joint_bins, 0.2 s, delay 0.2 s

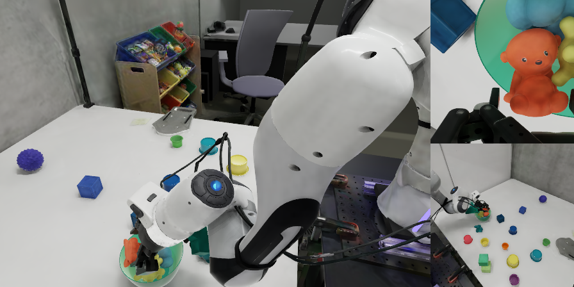R joints 58 58 -30 -117 18 194 -3, 632 226 97, 60 -10 -80, -38 84 -39, 72. Camera 349 561 659, 21 -81 -55, -97 -25 0

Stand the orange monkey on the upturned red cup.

128 128 127 128 126 128 130 197
